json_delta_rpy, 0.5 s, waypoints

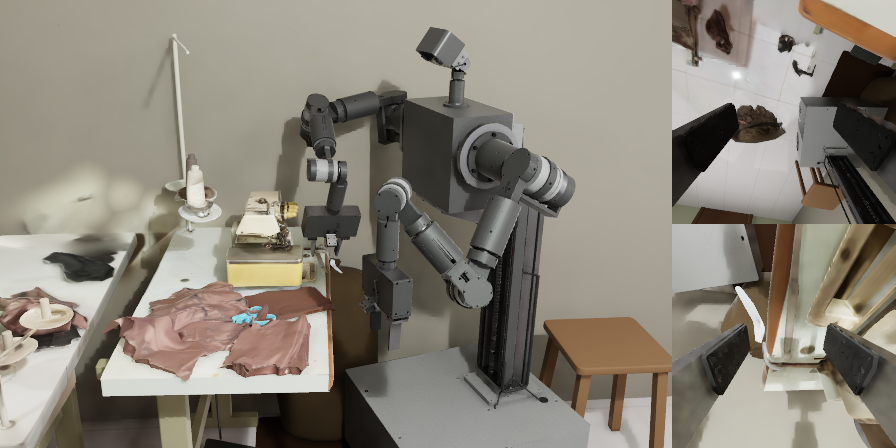R 309 -183 43, 3 -40 -92, 99 -10 8, 64. L 379 415 87, 1 1 -100, 2 -100 -1, 86. Camera 950 1679 845, -32 -88 -34, -94 34 0

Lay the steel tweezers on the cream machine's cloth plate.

{"right": {"position": {"x": 5.8, "y": -1.0, "z": -16.1}, "rotation": {"roll": 3.3, "pitch": -1.2, "yaw": 0.6}, "grip": 0.35}, "left": {"position": {"x": 0.1, "y": -0.1, "z": 0.2}, "rotation": {"roll": 0.0, "pitch": -0.1, "yaw": 0.0}}}
